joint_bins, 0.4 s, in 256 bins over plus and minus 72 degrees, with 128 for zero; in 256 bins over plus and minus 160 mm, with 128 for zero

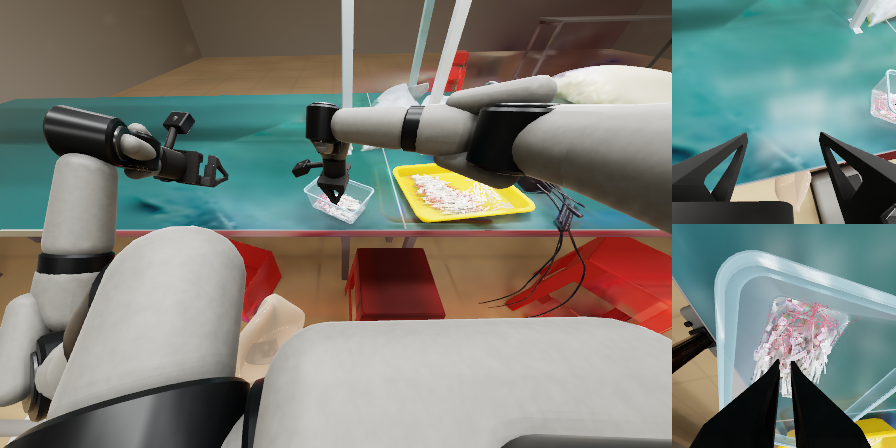R joints -74 -2 -68 -69 9 75 -64, 529 66 35, 0 0 -100, 97 -26 0, 12. L joints -3 49 38 -132 36 87 -33, 520 381 133, 69 -15 -70, -21 -98 0, 89. Torso joints 438. Base. Camera 63 63 424, 69 0 -72, -1 -100 -2

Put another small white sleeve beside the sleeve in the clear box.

116 137 128 119 133 128 120 32 128 128 128 128 128 128 128 252 128 128 128 128
